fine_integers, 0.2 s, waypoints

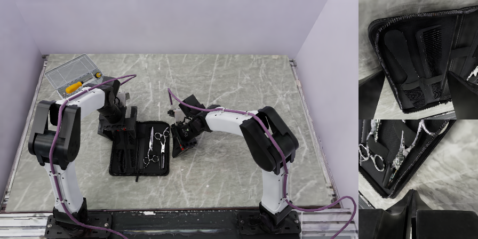R 248 -2 20, -7 58 -81, 43 -71 -55, 0. L 319 192 24, 6 -24 -97, -6 -97 23, 88. Camera -167 25 960, 51 -4 -86, -2 -100 4
24803,-165,1974,-24471,-5876,-1013,0,31917,19200,2406,29008,-708,961,8783

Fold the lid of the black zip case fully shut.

25229,-310,1566,-24265,-5973,-758,0,32012,18149,2091,28561,-945,1049,8793
